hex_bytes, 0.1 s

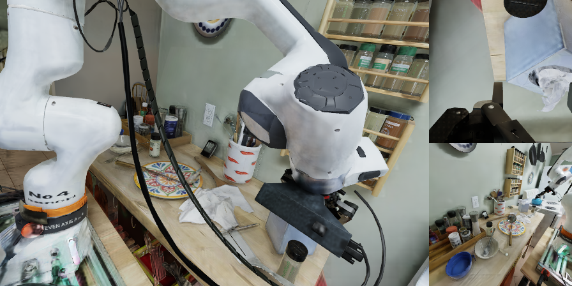R 272 278 399, 43 78 46, -71 -2 70, 56. Camera 503, 7 37 93, 98 -18 0

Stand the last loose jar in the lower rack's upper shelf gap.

8967FF80E7FF8178085D4
